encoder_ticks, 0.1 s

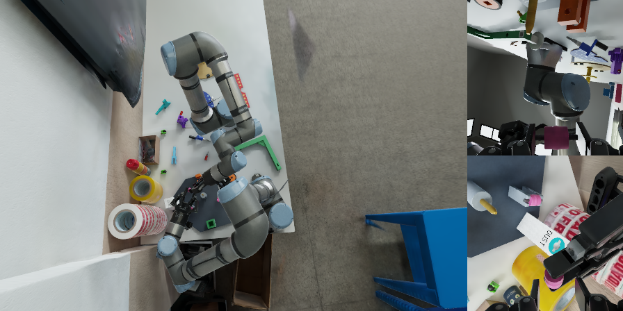R joints 2 -72 -132 -72 41 -25, 325 13 231, 76 -4 -65, 58 50 65, 39. L joints -86 -112 -101 -134 48 -19, 344 17 209, -66 -73 -17, 75 -64 -17, 44. Camera 219 244 1429, -11 -24 -96, -91 42 0
2071,1234,542,1229,2511,1768,39,1072,769,903,528,2590,1828,44

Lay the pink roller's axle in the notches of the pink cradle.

2062,1228,536,1248,2511,1756,40,1072,769,903,528,2590,1828,4
